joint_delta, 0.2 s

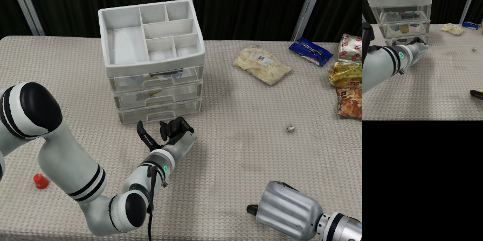R joints 29 -80 -15 -91 -105 60 -57, 260 -191 20, 14 -3 -99, 25 97 0, 52, tips -26 96 120, -41 139 139, -36 84 80, -50 86 65, -64 81 48. L joints -83 -114 -1 -83 6 69 163, 448 86 52, 71 67 -21, 45 -66 -60, 64, tips -1 88 130, 15 140 148, 18 85 84, 34 85 74, 52 85 66. Camera 2 -1 712, 57 2 -82, 5 -100 1

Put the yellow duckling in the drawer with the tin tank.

R500500500500500500500506t500500500i500499500 L498497498503496498502507i500500500l500500500
